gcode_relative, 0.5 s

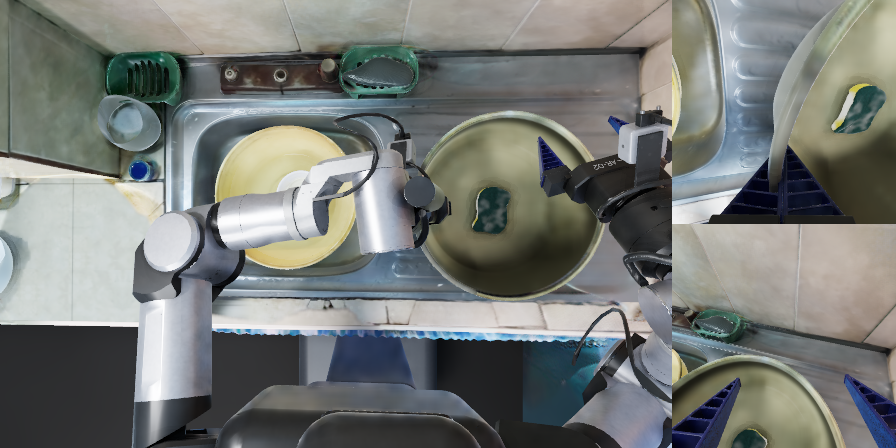R 438 -315 367, 79 23 -57, 28 -96 -1, 103. L 324 -108 224, 3 -29 -96, 8 -95 29, 3. Camera 297 -7 1033, 1 7 -100, 0 -100 -7

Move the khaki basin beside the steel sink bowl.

T2 G91 G1 X-0.1 Y-7.3 Z-15.4 A0.0 B0.0 C0.0 S0.0
